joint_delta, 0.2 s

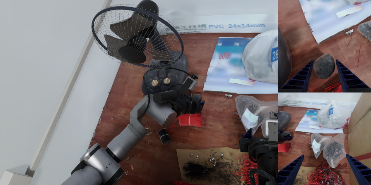R joints -10 -8 -6 -138 -15 87 -94, 435 -214 225, 79 14 -59, 18 -98 1, 103. L joints -49 14 -24 -54 26 46 87, 581 64 38, 59 -27 -76, -42 -91 0, 58. Camera 174 -180 984, 35 46 -82, 31 -88 -36

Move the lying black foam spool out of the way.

L502502499493500503500501
